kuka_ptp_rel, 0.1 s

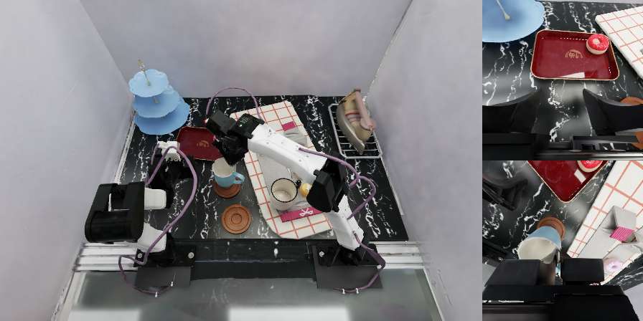R joints 55 127 125 -66 7 15, 292 83 147, 32 24 -92, 62 -79 1, 6. L joints 4 88 16 48 13 0, 350 283 46, 91 -17 -37, -14 -98 10, 91. Camera -124 33 850, 51 2 -86, 0 -100 -3

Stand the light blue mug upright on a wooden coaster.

R: PTP_REL {A1 -0.04, A2 -0.30, A3 -2.25, A4 1.67, A5 -0.03, A6 0.08}
R: GRIP(0.0)
